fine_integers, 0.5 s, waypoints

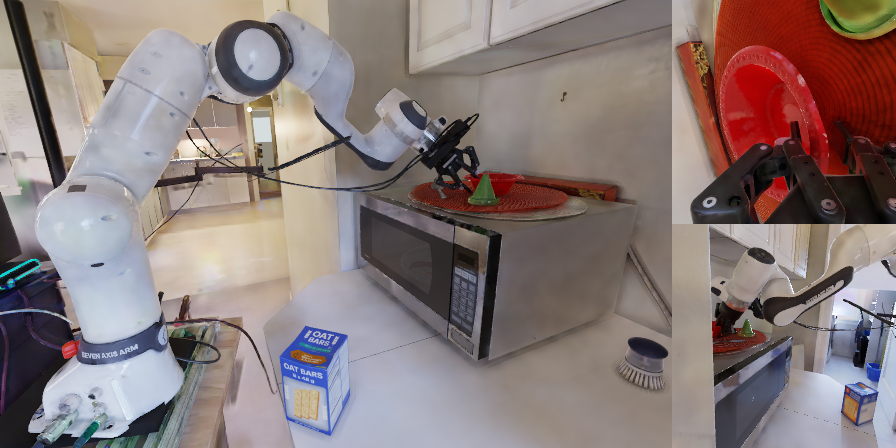R 801 291 344, 72 -12 -69, -68 12 -73, 34. Camera 301 -510 491, 13 95 -27, 99 -15 -4
80143,29104,34387,-16053,19086,-8216,3383

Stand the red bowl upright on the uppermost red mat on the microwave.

75225,30023,38997,-15975,19100,-8258,6218
